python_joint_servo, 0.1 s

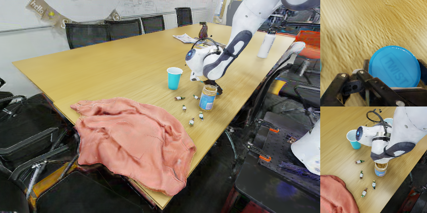R joints -5 39 -7 -111 -45 122 -36, 484 -245 11, -38 -59 -71, -84 54 0, 72. Camera 252 697 533, 46 -65 -60, -79 -61 5
arm.servo_j([-0.090, 0.683, -0.127, -1.937, -0.777, 2.137, -0.631])
arm.gripper.move(0.072)

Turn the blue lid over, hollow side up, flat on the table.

arm.servo_j([-0.138, 0.613, -0.114, -2.001, -0.753, 2.209, -0.676])
arm.gripper.move(0.032)
